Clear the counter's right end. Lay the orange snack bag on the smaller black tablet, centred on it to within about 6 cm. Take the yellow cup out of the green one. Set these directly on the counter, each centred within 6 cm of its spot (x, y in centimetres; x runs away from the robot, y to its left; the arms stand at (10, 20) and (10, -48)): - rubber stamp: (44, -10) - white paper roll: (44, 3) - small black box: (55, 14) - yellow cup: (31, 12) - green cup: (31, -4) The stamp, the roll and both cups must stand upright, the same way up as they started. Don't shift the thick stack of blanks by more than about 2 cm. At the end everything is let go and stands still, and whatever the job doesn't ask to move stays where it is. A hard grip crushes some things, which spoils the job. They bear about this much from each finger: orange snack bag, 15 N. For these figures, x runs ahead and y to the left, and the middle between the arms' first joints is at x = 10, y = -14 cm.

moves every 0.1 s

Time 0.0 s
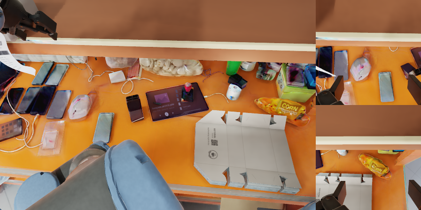C552 R611591360505589546599500490088 L413590386507588546599498490088

R493507504501499500472 L509502497498500500500
R487514508502498500472 L517505494496500501500
R474527516505497500474 L533509488492499502500
R467534521506496499491 L541512484490498502500
R457542526508495499500 L551516478487496502500
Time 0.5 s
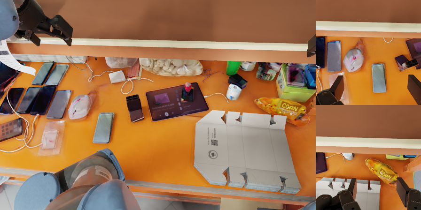C552 R601600367503586551600500494060 L425594381504593537600499492088

R455544527508495499500 L553518474485494501500
R452547527508496500500 L555520469485493501500
R453546527507496500500 L553521467485493501500
R452546526507496500500 L548520463489494501500
R451546525507496500500 L542519461493494500500
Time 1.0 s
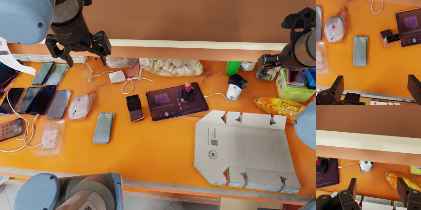C552 R580621379499579562600500501060 L448603366500599517600500502088

R450545524507497500500 L529514466499496500500
R449545523507497500500 L519510472501498500500
R449544521507497500500 L508504485
R449545520507497500500 L503502493
R450544518507497500500
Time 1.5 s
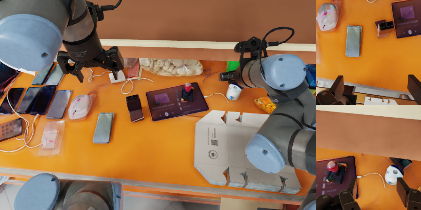C552 R557641390496571570600500506060 L455606357499599517600500505088

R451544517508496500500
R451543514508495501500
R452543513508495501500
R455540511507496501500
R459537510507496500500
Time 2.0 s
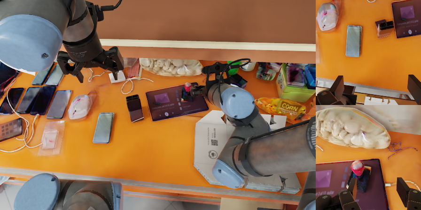C552 R535660396490562578599500513060 L455607357499599517600500505088

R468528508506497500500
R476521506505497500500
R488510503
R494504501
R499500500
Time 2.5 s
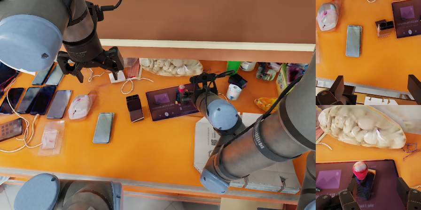C552 R527667398487557581599500516060 L455607357499599517600500505088

hold
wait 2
R491503501500498500500
R483505501500495500500
R479509503500494500500
R483509506500495500500
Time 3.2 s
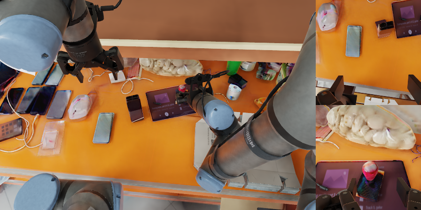C552 R521669399483557580598500521060 L455607357499599517600500505088

R487516517
R491521528
R493523531
R494520528
R496515519
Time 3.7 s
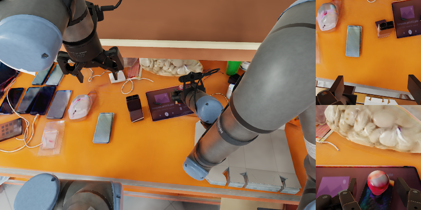C552 R517677410481557580597500523060 L455607357499599517600500505088

R497512515
R499506507500500500460
R500503504500500500460
R501501500500500500460
R501501500499500500460
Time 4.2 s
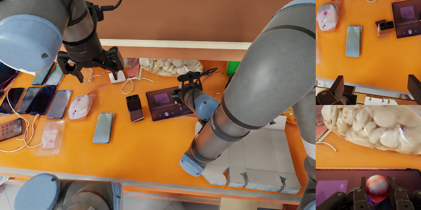C552 R517679413481557580597500523032 L455607357499599517600500505088

R501501500499500500468
R501501500499500500468
R501501500500500500468
hold
R500491498
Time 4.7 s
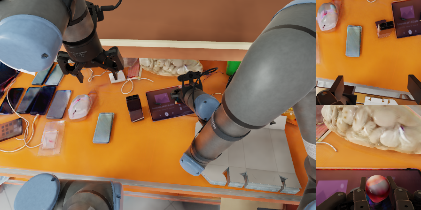C552 R517679413481557580597500523032 L455607357499599517600500505088

R499482495
R496474484501502500490
R492473474501503500490
R487473457501504500490
R485472448500504500490
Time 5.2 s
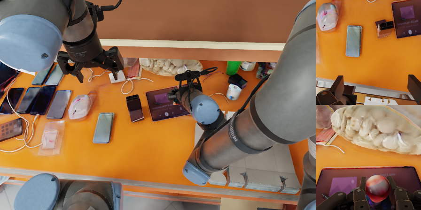C552 R514669402485557580598499519032 L455607357499599517600500505088

R481476440
R479480441500500501490
R479492445500497501490
R481500450500497501490
R484513458500497500490
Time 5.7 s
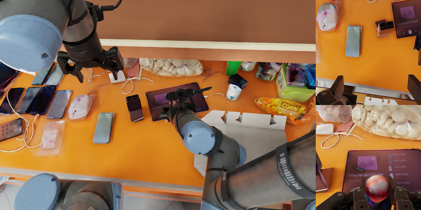C552 R505664377483558580598500520032 L455607357499599517600500505088

R486520463500497500490
R491525477
R495524487
R499525497
R500527498
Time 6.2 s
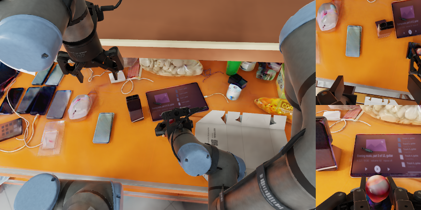C552 R502675368482558579597500522032 L455607357499599517600500505088

R500522500
R500516500
R499507500
R499503500
R499499500501500500523
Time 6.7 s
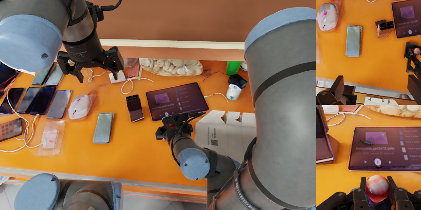C552 R502681368482558580597500522032 L455607357499599517600500505088

R499500500501499500523
R499500500501499501523
R500500500500500500515
hold
hold
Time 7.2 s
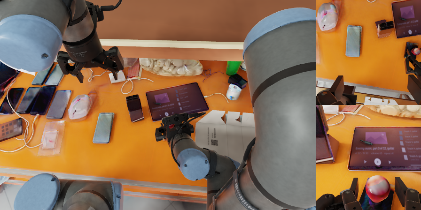C552 R502681368482558580597499522055 L455607357499599517600500505088

hold
hold
hold
hold
R501493495
R502486491
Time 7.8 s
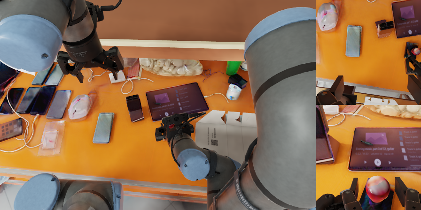C552 R502679368482557580597499522055 L455607357499599517600500505088

R503476485
R504473483
R509473486
R514477492499501501500
R523482501498504500500
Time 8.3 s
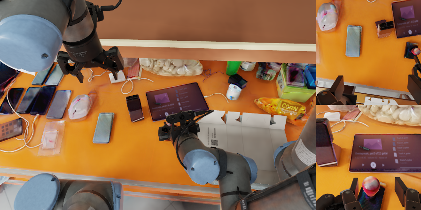C552 R506669362483558580598500522055 L455607357499599517600500505088

R529485506498506500500
R543490517498509500500
R552494524498512500500
R560499531497515500523
R562502533498516500523
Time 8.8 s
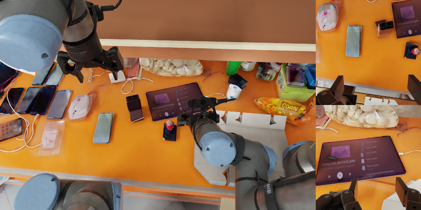C552 R527665371497561580600500504063 L455607357499599517600500505088

R563505534498516500521
R562505534498516500508
R561506534498515500500
R561506534498515501500
R557507532498514501500
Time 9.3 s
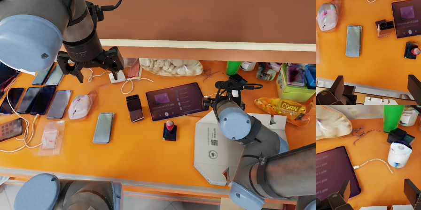C552 R556668387516563576598500480078 L455607357499599517600500505088

R553507530498513501500
R540506523499509500500
R531505517499507500500
R514502508499503500500
R506501504
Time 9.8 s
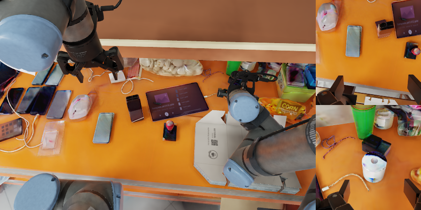C552 R571670395525564572595500468078 L455607357499599517600500505088

hold
hold
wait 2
R503506508500499500500
R506512516500498500500
R512524529500496500500
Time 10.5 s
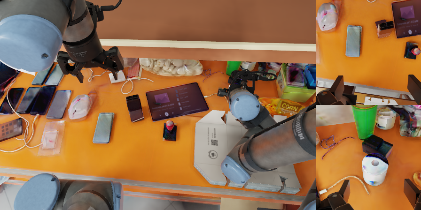C552 R572672399523564573595500470078 L455607357499599517600500505088

R514530536500495500500
R514532538500496500500
R511528533
R507520523
R505515516
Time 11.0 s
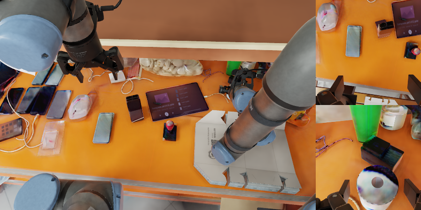C552 R577684413520564574596500474078 L455607357499599517600500505088

R502507508500499500460
R501504504500499500460
R500501500500499500460
R500501500500500500460
R500501500500500500460
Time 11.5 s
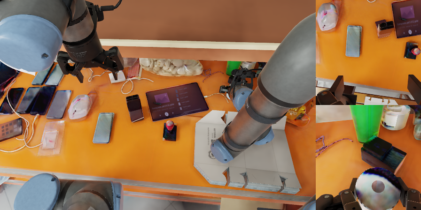C552 R578686415519564574597500475057 L455607357499599517600500505088

R500501500500500500460
R496492497500500500460
R492483494500499500490
R476474484500496500490
R464472476500494500490
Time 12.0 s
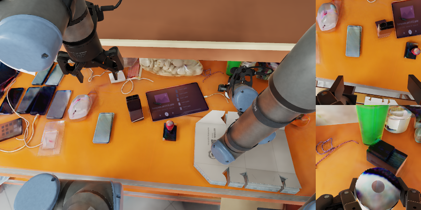C552 R572680411517564575597500477057 L455607357499599517600500505088

R448473467500491500490
R442476464501491500490
R436479464500489500490
R434480466500488500490
R433481469500487500490
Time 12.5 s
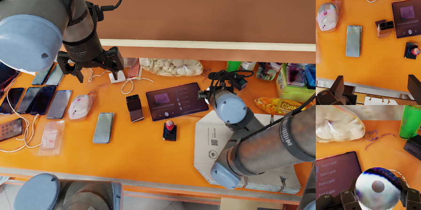C552 R545669396505564576600500494057 L455607357499599517600500505088

R431483469500487500490
R431484470500487500490
R429485471500486500490
R429488471501486500490
R429490470500486500490
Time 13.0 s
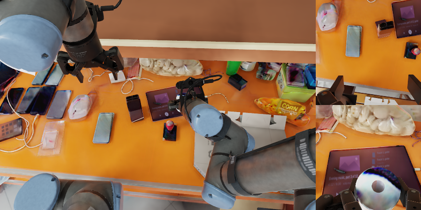C552 R513663383488564576599500515057 L455607357499599517600500505088

R429495469500487500490
R429500469500487500490
R431510474500488500490
R433515480500489500490
R441524490500491500490
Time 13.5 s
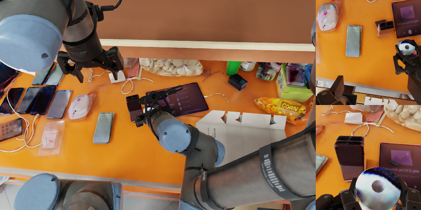C552 R481666372474565572594500534057 L455607357499599517600500505088

R447528496500492500490
R466529500500495500490
R478526500
R492527499
R495530499
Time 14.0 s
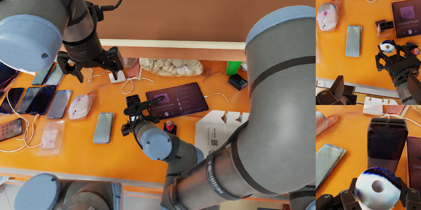C552 R469679372470565570592500539057 L455607357499599517600500505088

R499525499
R500519500
R499509500
R500504500
R499500500500499500524
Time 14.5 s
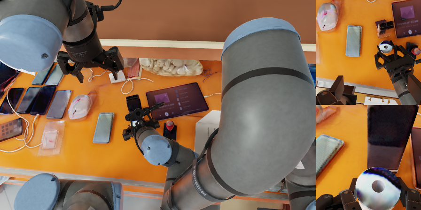C552 R469685372470565570592500539057 L455607357499599517600500505088

R500500500500499500524
R500500500500500500524
R501500500500500500516
hold
hold
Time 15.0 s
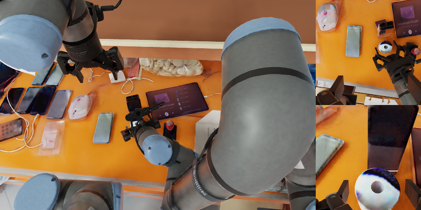C552 R469685372470565570592500540080 L455607357499599517600500505088

hold
hold
R502491495
R504481490
R506471486
R507469486501501500500
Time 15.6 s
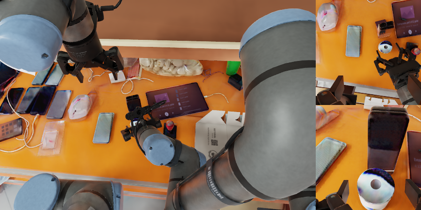C552 R470678368470565570592500540080 L455607357499599517600500505088

R515470491502504501500
R523473496503507501500
R531481506504511502500
R534487512504513501500
R546494523503518501500
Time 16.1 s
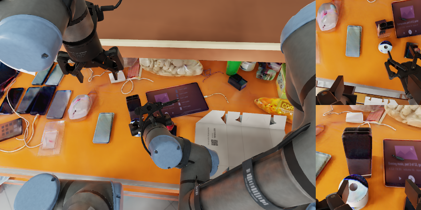C552 R483669369480561577597500526080 L455607357499599517600500505088

R557496530503522501500
R564500536503526501500
R565502537503526500500
R565504538502526500507
R564504538502526500507
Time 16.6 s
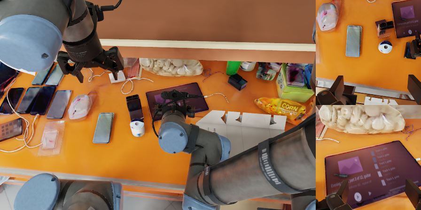C552 R512670385512557581599500486084 L455607357499599517600500505088

R563505538502527500507
R563505538503527499500
R564506537503526499500
R564507537503526499500
R564507537502526499500
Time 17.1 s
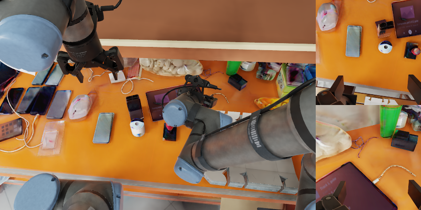C552 R541672402545554571585500447087 L455607357499599517600500505088

R564507537502526498500
R561507534502524498500
R558507532502523498500
R545506525502518498500
R535504520502514498500
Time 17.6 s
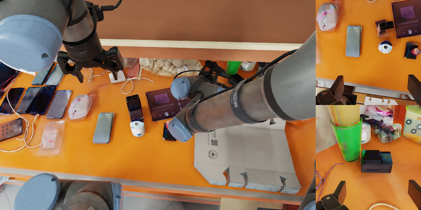C552 R567675415569551552561500421087 L455607357499599517600500505088

R517503509501506499500
R507501504
hold
hold
hold
R507505505
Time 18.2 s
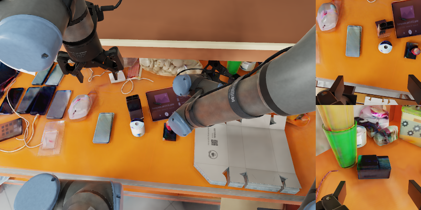C552 R570676417571550550558500419087 L455607357499599517600500505088

R514510511
R527519519
R534523523500499500500
R534524523
R529520520
